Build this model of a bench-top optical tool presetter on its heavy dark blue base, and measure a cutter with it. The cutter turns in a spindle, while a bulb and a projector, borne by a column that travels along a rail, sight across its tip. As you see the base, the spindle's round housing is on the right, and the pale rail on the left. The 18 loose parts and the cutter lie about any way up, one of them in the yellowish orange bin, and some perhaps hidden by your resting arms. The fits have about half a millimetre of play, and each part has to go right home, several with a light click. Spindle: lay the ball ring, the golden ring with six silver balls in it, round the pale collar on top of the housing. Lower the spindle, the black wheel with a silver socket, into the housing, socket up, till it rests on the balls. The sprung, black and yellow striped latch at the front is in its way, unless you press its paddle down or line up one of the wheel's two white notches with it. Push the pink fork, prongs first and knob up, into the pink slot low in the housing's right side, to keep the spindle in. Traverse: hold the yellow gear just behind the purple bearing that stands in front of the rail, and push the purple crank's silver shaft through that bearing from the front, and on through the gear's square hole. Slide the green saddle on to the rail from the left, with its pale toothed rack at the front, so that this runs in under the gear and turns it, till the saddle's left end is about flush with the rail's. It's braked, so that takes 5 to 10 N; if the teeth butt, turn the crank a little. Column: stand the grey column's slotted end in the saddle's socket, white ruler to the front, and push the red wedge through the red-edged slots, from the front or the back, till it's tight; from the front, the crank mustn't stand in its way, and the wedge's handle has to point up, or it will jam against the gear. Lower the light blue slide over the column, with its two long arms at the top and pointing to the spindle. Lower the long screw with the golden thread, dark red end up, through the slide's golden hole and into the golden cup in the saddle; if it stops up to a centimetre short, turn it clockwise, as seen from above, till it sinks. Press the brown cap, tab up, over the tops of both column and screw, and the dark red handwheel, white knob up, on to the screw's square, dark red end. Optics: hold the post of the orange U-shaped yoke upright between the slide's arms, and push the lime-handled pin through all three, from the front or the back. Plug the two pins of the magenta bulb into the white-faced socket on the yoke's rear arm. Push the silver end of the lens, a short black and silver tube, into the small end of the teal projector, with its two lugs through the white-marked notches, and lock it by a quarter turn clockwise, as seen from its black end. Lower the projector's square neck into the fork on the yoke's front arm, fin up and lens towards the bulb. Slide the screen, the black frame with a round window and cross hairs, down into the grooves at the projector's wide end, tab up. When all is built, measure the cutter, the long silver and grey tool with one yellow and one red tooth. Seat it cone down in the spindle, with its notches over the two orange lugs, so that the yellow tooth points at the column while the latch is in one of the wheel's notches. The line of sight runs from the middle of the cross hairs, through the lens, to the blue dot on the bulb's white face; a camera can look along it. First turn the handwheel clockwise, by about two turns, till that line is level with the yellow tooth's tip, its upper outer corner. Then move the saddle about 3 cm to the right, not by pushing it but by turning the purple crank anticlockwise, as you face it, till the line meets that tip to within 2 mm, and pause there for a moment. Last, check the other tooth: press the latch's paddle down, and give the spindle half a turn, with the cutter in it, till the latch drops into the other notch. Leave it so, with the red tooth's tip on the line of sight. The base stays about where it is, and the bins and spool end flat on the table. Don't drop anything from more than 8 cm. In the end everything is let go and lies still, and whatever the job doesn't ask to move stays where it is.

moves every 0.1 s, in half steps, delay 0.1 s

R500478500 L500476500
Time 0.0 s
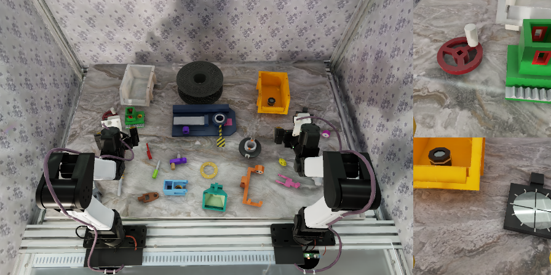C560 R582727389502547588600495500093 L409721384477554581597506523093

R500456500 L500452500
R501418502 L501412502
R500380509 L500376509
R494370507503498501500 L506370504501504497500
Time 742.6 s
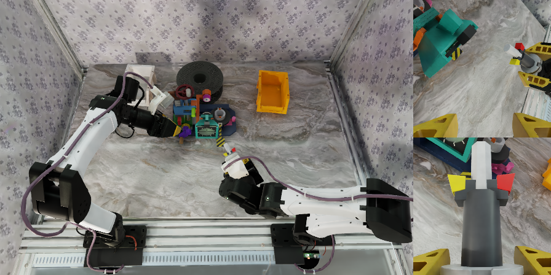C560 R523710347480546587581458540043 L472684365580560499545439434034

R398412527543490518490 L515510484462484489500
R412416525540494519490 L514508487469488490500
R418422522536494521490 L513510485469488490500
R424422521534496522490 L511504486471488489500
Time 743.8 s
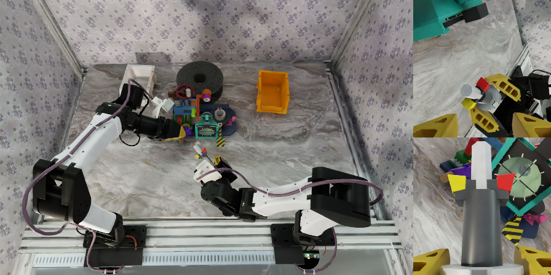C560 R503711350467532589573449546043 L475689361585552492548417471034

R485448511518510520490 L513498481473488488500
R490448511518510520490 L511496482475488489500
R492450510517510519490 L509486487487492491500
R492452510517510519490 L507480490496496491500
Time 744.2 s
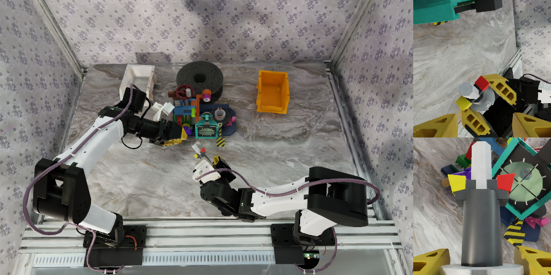C560 R502710350466530589574450545043 L476692359586549491548413487034

R493454510516510517490 L505480491501500493500
R493458510514510516490 L505484491503502492500
R495462509511508515490 L504486489504502494500
R494468507507506515490 L503488492504502494500
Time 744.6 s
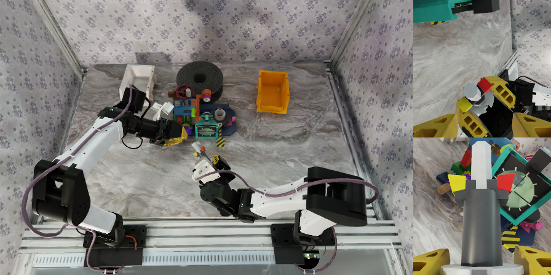C560 R502708351468526591576449541043 L476691359587548491547412487034

R491476504504502514490 L502490495
R490482502502500510490 L502496499
R492486501501500506490
R494492501
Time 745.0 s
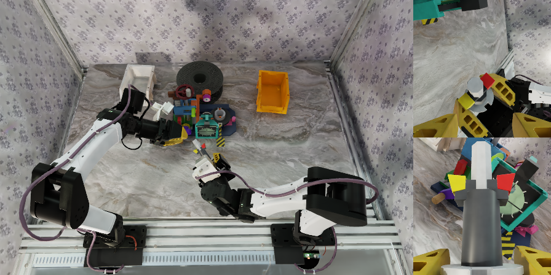C560 R501705351469522592579452538043 L477689358588546491545412485034

R494494501
R496498500
hold
hold
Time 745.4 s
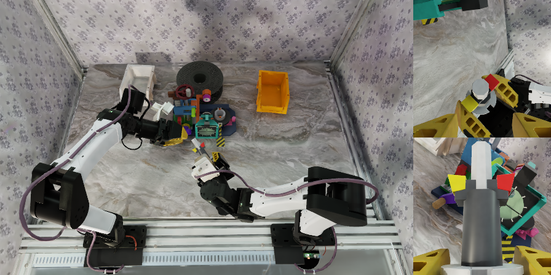C560 R501704351469522592579452538043 L477689358588546491545412485034

R499504498
R499504498
R501504497
R502506499
R502506499
R502506499
R502504499
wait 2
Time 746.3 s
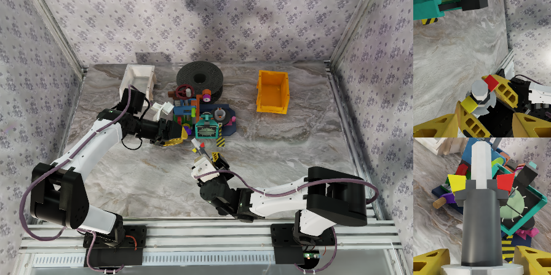C560 R501705351469522592579452538043 L477689358588546491545412485034

hold
hold
hold
L513512499
L524522496501500502500
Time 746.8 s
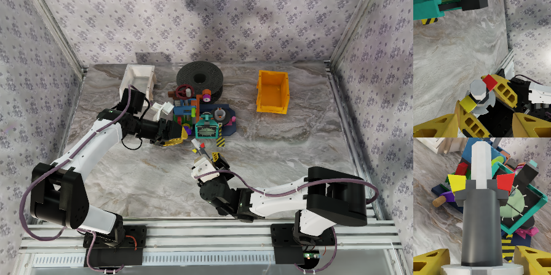C560 R501705351469522592579452538043 L477690358588546491544412485034

L522520499
L520516506
L520512515507494501500
L521516512505496502500
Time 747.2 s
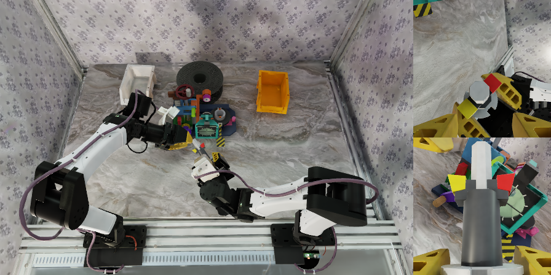C560 R501705351469522592579452538043 L481693356588545488544411485034

L515512513506496504500
L512508517506494504500
L512512517504494505500
L514516516502494504500
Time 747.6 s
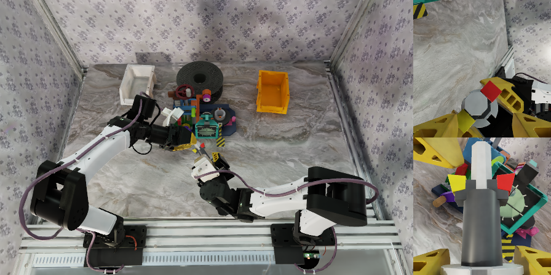C560 R501705351469522592579452539043 L485694355589545489543411484034

L511516515502494504500
L511518515502494504500
L512520517500494504500
L509518516500494504500
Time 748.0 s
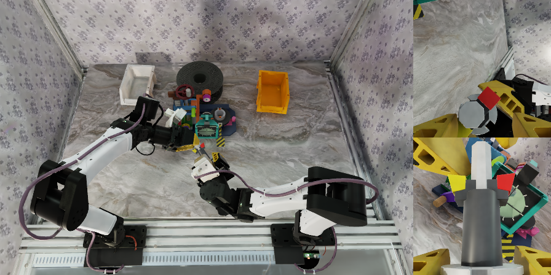C560 R501705351468523592579452539043 L486694355589545489543411483034

L506516517500494504500
L501518517501494506500
L499518516501494506485
L499518516499494507484
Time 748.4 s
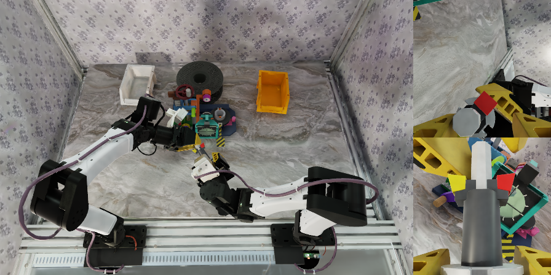C560 R501705351469522592579452538043 L487695356589545490544412483027

L500514513500496504492
L502508510
L502504510
L501502508
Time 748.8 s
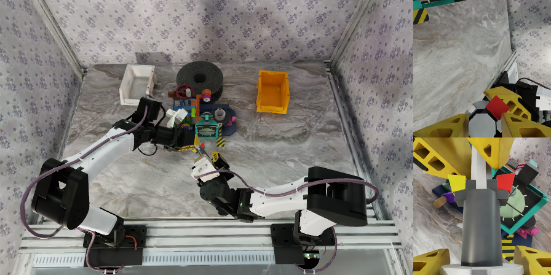C560 R501705351468522592579452539043 L487696356588546491545412484019

L501502506500498500486
L500498504500500500486
L500498504500500500493
L500498504502500499493
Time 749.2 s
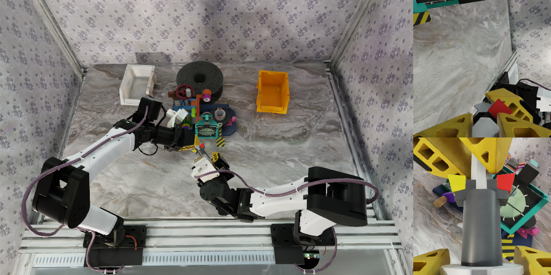C560 R501705351469523592579452539043 L487696357588546491545412485013

L500498504502500499493
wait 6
R500500500501500502515
R500500500501500502515
R500500500501500502511
L501490497
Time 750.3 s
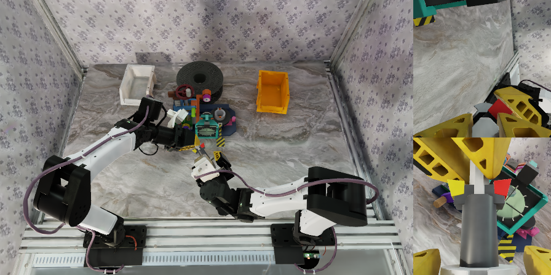C560 R501704351468522592579452539056 L487698357588548491546412486014

L503488497
L503488497
R506502489 L501490497
R510502478498502496500 L501490497
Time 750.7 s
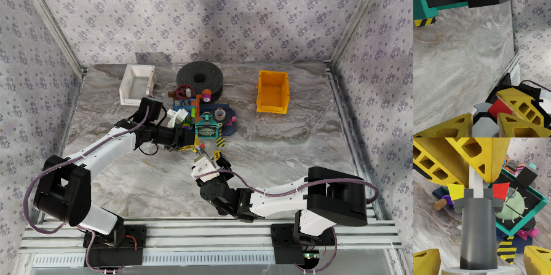C560 R500704351468522592579453539056 L487698357588548491546412485014

R517498464 L500490496
R526498460498504496500 L500490496
R530500469498506495500 L500490496
R532508474499508492500 L500490496
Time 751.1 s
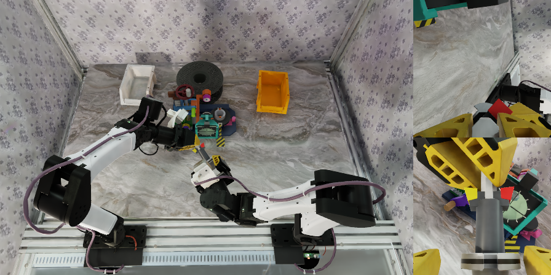C560 R499701345464520591579455541056 L487698357588547491546412485014

R533514481498508490500 L500492496
R529514482499508489500 L501492497
R528512485499508492500 L501494497
R528510485499508492500
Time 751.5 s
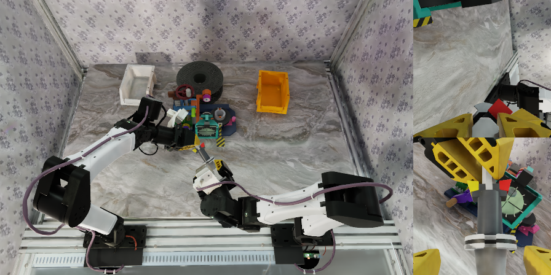C560 R501701341465521591579454541056 L487697357588547491545412484014

R526508486499508492500
R525504487501506493500
R522504490501506493500
R518502496500506496500
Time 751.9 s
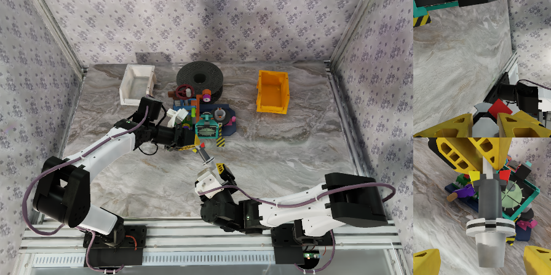C560 R502701338465522591579454541056 L487697357588546491545412484014

R518504501499508494500
R517504503499508494500
R514502502502506495500
R512498501503506497500
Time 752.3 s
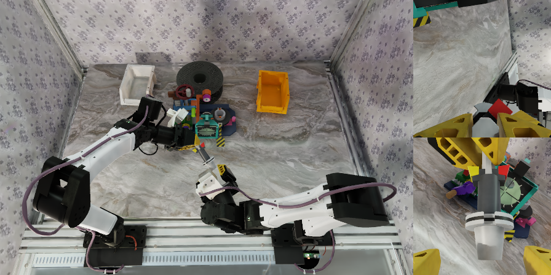C560 R504702338467523592579453540056 L487696357588546491545412484014

R510498502
R505498502
hold
hold
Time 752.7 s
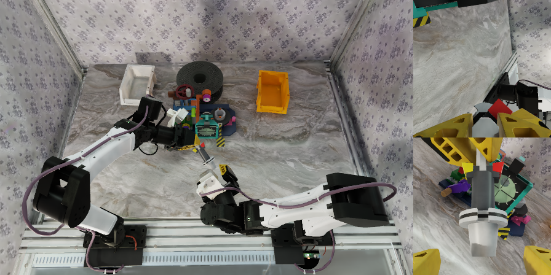C560 R505701338469522593579452538056 L487696357588546491545412484014

hold
hold
hold
R500486500500500500505
R500472500498500501505
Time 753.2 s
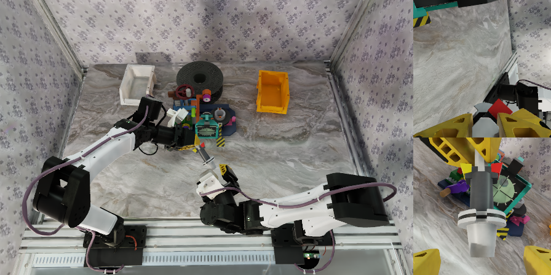C560 R505701338469522593579451538058 L487696357588546491545412484014

R501460502497500499506
R503456503
R509464509495498494507
R514470516491498491505
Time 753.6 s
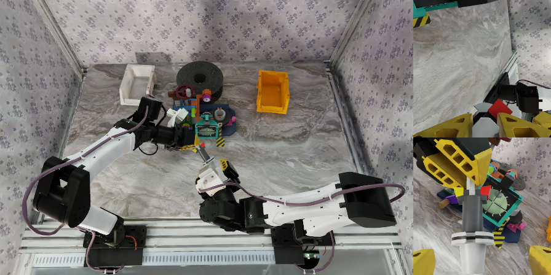C560 R504692338469521593581454538066 L487696357588546491545412484014

R515474524488498488506
R516478530483496486500
R518482536478494486507
R521484537475490483505
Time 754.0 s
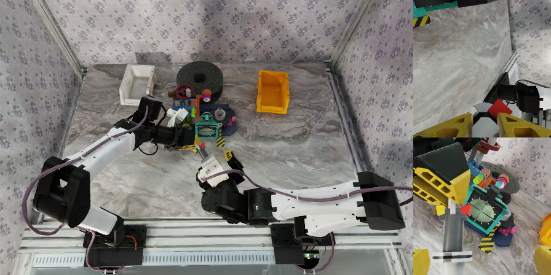C560 R507685343471526592581456538073 L487696357588546491545412484014

R524484542473488484506
R524486544470486483500
R526490552465482485500 L496478495
R525494555462478489500 L490458492
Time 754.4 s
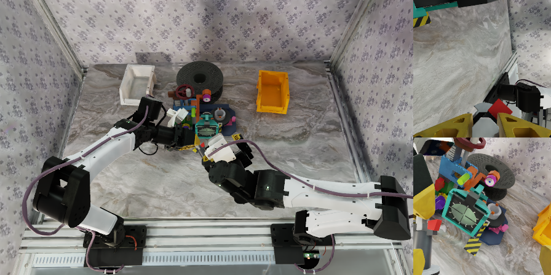C560 R514678354473539588581460543079 L487695357588546491544412483014

R516504541467478491500 L489454490
R513514538467474495500 L485442487499500503490
R514520544467470500500 L483440486496498506490
R516516554468472506500 L481438487495498509490
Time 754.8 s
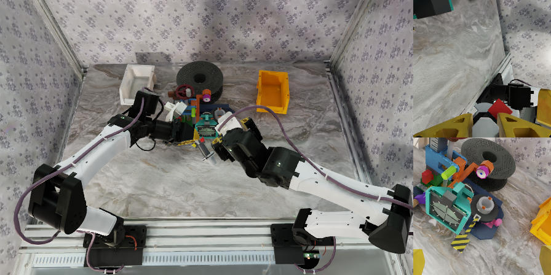C560 R520677362471551581580466549079 L487684357589545493543412480014

R513522558470470511500 L486436498502500514490
R501534555474466514500 L490442511509500520490
R497546556475464518500 L492452521513498525490
R493550556481466522500 L498474529512498527490
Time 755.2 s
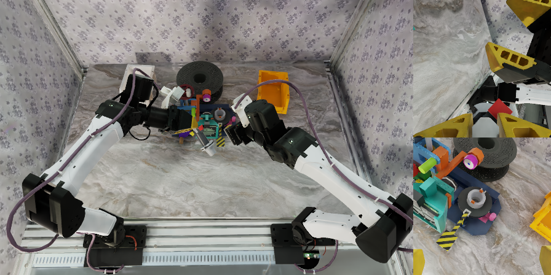C560 R529682373467561572581478555079 L486665359589546498543416468014

R489548558488466527500 L500496539509496533490
R487548559496466530500 L504508542507496534490
R485568549499470527500 L509506549515498537490
R481580540504472523500 L511502554520498539490
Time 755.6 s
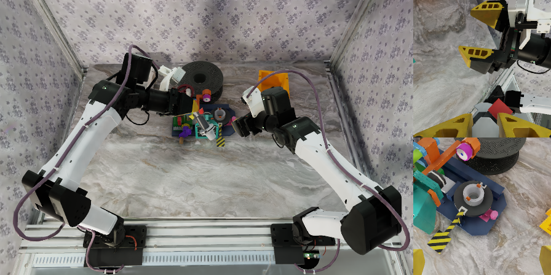C560 R533691381457562565579492560079 L488655365584554505551425458014

R473554523506474519500 L508518542513498534490
R473540519511478515500 L511530548516498535490
R474532516513482514500 L512538556517498538490
R479528512511484510500 L524538572525498541490
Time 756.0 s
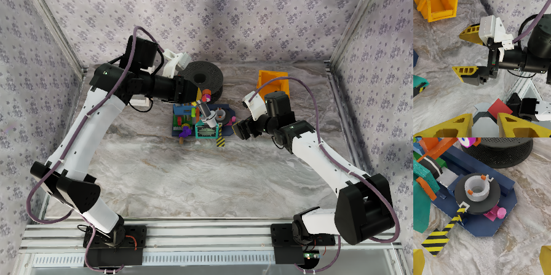C560 R531699383450560563576496564079 L490648371578561513557437448014

R483524510508486507500 L528546582531498543490
R485510511508488507500 L527562582530498546490
R486506508507488506500 L526572587532498547490
R489510505504488505500 L528586591532496547490
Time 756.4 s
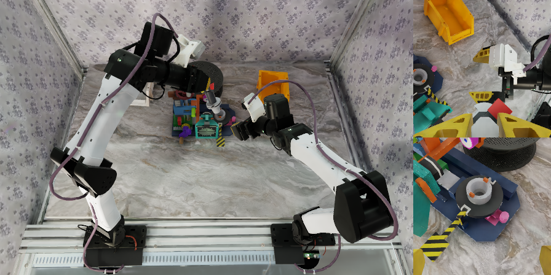C560 R530701384449559563576496565079 L496647381570568524564457436014

R489512505504488505500 L530596590532496547490
R491512504504490505500 L521582574526496537490
R492506501503492503500 L524578577528496531490
R493496503503496503500 L527576584533496529490
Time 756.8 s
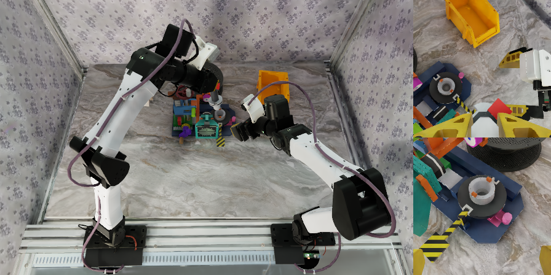C560 R529703384446558561573497568079 L500656388558575531568475431014

R495492502 L528570575527496525490
R499496503 L531594572522496525490
L531610572519496527490
L525614565515494524490
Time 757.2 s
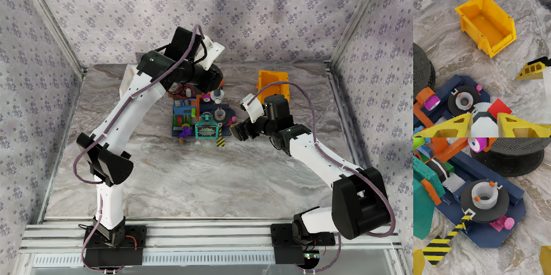C560 R529702385445556561572496569079 L503660395553575539568489428014

L525606559513494518490
L519596551510494513490
L517588547509494509490
L516582541506494508490
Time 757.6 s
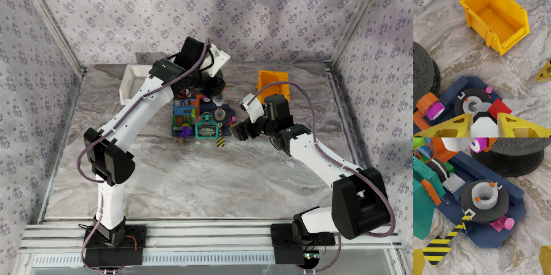C560 R529702385445556561572496569079 L506670398551576541568493427014

L515578537506494508490
L512576536504492509490
L510578533504492509490
L510578531502494510490
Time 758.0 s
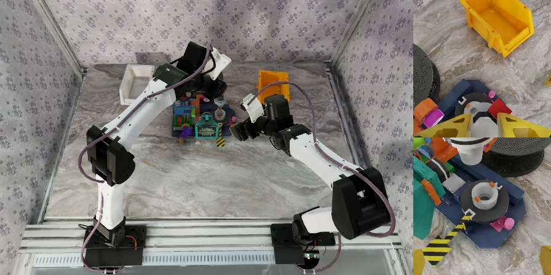C560 R529702385445556561572496569079 L507673400552575542568494427014

L508580527502494510490
L507576525502494510490
L507578525502494510490
L506574523502494510490
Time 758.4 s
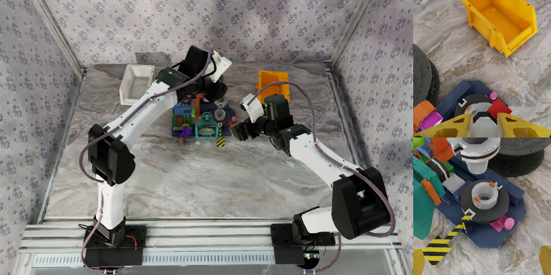C560 R529702385445556561572496569079 L507677401551575542568494427014

L505572522502494510490
L505574520502494510490
L504574518501494511490
L502568519501494511490
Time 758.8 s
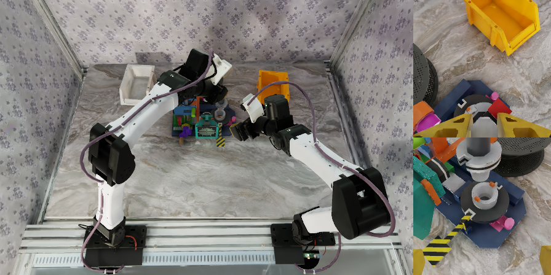C560 R529702385445556561572496569079 L508681401551575542568494427014

L504564518502494510490
L504568518502494510490
L501570517501494511490
L501564517501494511490
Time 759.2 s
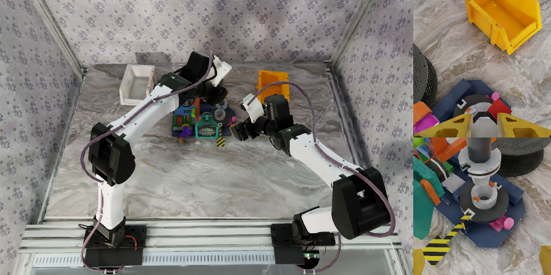C560 R529702385445557561573496569079 L508683402551575542568494427014

L501556517502494510490
L501556517502494510490
L500558515501494511490
L500558513501494511490
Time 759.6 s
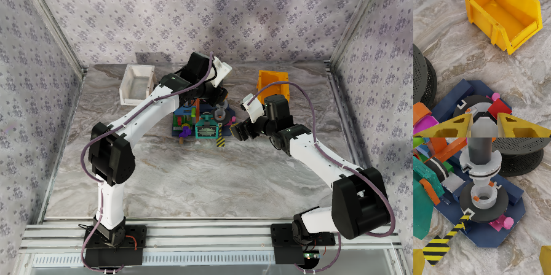C560 R529702385445557561573496569079 L508683402551574543568495427014

L500552513500494509490
L500538509499496507490
L501518506
hold
